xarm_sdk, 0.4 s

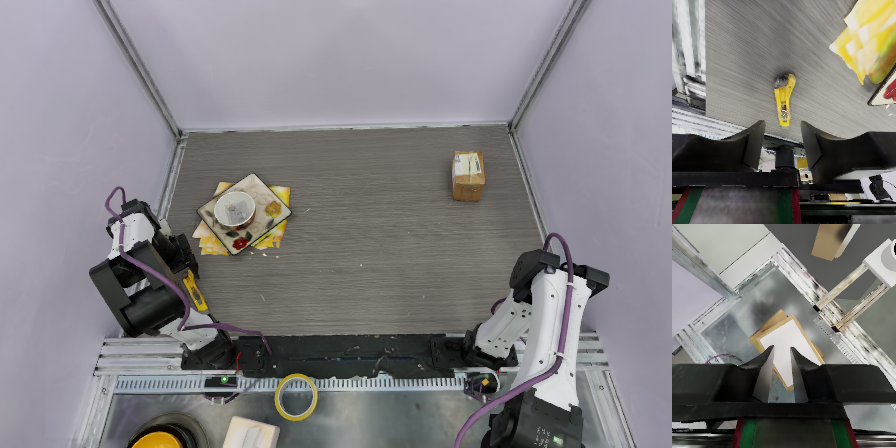R -275 -296 241, -52 -61 -60, -75 66 -1, 27. L 181 422 59, 2 1 -100, 53 -85 0, 58. Camera -178 -1 944, 50 3 -86, -1 -100 -3
right.set_servo_cartesian([-275.0, -296.4, 240.7, -178.7, -52.9, -132.3])
right.set_gripper_position(268)
left.set_servo_cartesian([181.2, 422.1, 58.7, 180.0, -1.0, 31.8])
left.set_gripper_position(563)

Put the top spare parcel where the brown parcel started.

right.set_servo_cartesian([-310.5, -370.7, 222.1, -181.6, -52.7, -128.9])
right.set_gripper_position(0)
left.set_gripper_position(567)
